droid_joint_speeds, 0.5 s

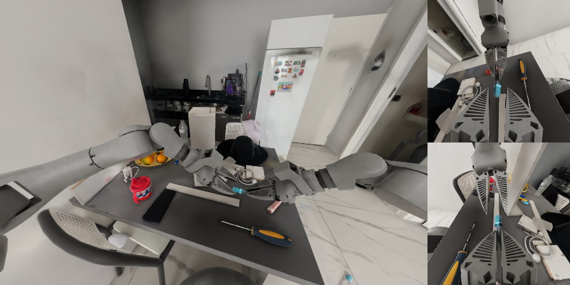R joints -80 -63 32 -143 33 -39 54, 396 -128 107, 36 68 -64, 93 -28 22, 10. L joints 0 63 48 -137 -30 35 -54, 401 -54 136, 7 -73 -68, -90 25 -35, 45. Base. Camera 38 26 524, 89 0 -46, 0 -100 0

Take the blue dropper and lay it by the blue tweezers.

[0.00, 0.00, 0.00, 0.00, 0.00, 0.00, 0.00, 1.00, 0.02, -0.16, 0.15, 0.09, 0.15, 0.00, 0.06, 0.61, 0.000, 0.000, 0.000]
